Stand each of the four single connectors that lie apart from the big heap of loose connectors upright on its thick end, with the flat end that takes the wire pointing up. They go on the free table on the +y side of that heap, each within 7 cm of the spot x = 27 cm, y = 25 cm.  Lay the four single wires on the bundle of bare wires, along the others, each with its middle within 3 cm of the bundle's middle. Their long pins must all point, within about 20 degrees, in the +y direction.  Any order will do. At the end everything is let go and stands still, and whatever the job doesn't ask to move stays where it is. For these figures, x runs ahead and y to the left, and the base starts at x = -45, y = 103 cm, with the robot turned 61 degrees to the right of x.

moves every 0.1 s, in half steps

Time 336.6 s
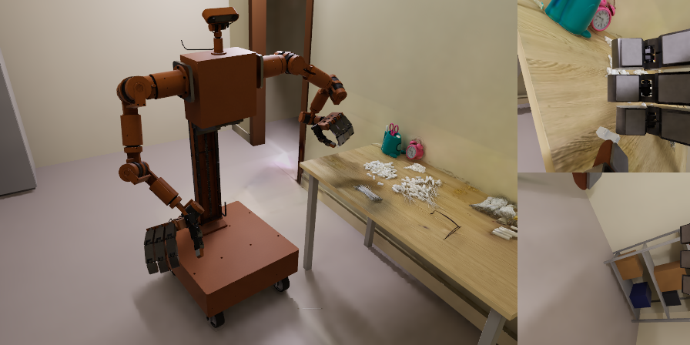C528 R435746536546580462570493571114e370704631 L611731755539591489585459466013e599656795 E500534

L611502541465446549500
L610504540468446548500
L590508533474456540500
L575510529481464530500
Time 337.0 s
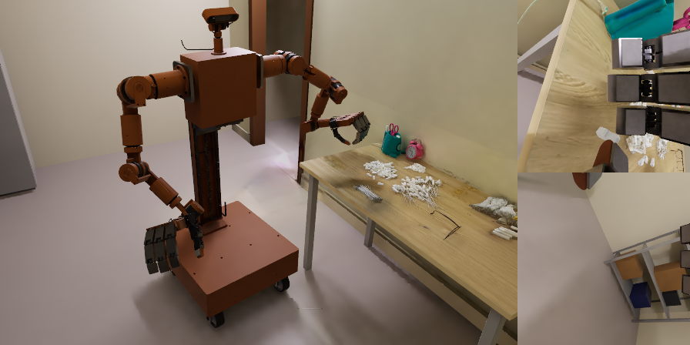C528 R435746536546580462570493571114e370704631 L631732762513596475599488505013e597658796 E500534

L540528516490480517500
L517542507496492505500e474532506
L503538502e474532506
L498526503
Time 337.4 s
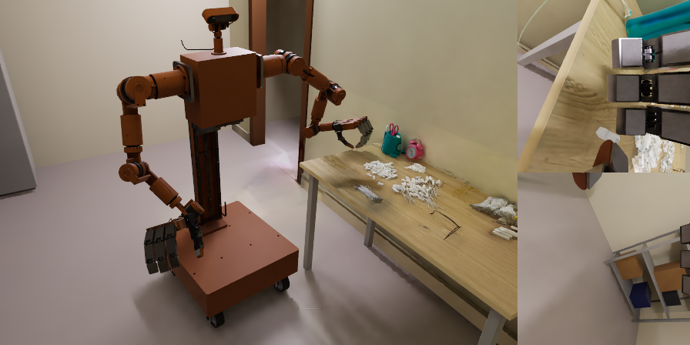C528 R435746536546580462570493571114e370704631 L636739764510596473599493512013e594662797 E500534

L499512502
L500504500
hold
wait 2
L497506500
